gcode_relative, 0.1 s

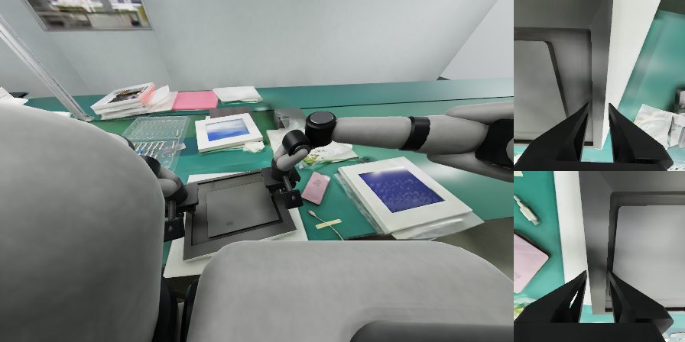R 356 -7 42, 3 1 -100, -24 97 0, 34. L 283 263 38, 3 1 -100, -26 97 0, 30. Base. Camera 62 60 447, 69 0 -72, 0 -100 0

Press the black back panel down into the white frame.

T1 G91 G1 X-0.7 Y-4.2 Z8.0 A0.1 B0.3 C0.4 S34.1
T2 G91 G1 X-3.3 Y3.6 Z11.5 A0.0 B0.0 C-0.2 S30.6
